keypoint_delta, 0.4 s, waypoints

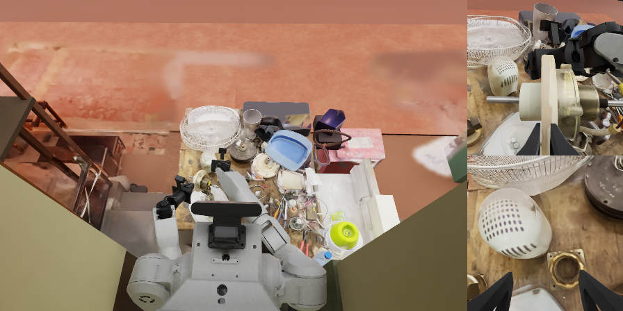R -111 1434 802, -17 78 60, 98 20 2, 58. L -227 1265 591, 49 43 76, 87 -20 -44, 8. Camera 1623, -2 86 52, 100 2 0

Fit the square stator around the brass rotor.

R493590493492531470559500494 L500500500493502504507498497
